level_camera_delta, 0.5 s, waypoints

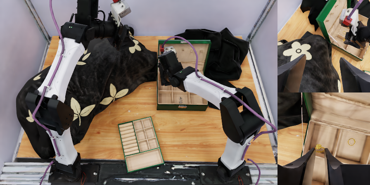R 98 854 552, -14 73 67, 98 1 19, 19. L -55 622 592, 82 42 39, 44 -1 -90, 61. Camera 952, -3 87 49, 100 3 0

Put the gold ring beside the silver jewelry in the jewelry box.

R501567514497500498496 L500500500500500500499
